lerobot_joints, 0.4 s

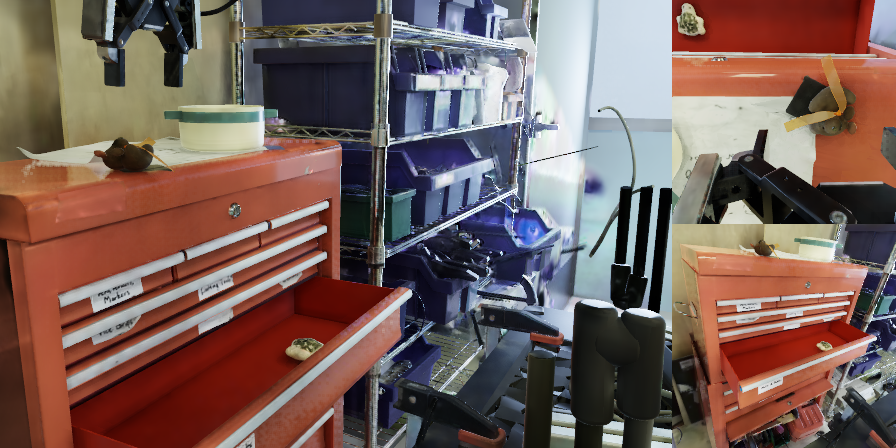R joints 31 22 -19 -91 8 116 3, 659 179 413, 7 2 -100, -13 99 2, 83. Camera 109 651 418, 53 -82 -22, -84 -54 0
{"j1.pos": 30.9, "j2.pos": 22.0, "j3.pos": -18.6, "j4.pos": -90.9, "j5.pos": 8.1, "j6.pos": 115.8, "j7.pos": 3.1, "grip.pos": 100}

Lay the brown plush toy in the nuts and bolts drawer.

{"j1.pos": 30.8, "j2.pos": 23.3, "j3.pos": -18.7, "j4.pos": -89.6, "j5.pos": 8.5, "j6.pos": 115.2, "j7.pos": 4.2, "grip.pos": 100}
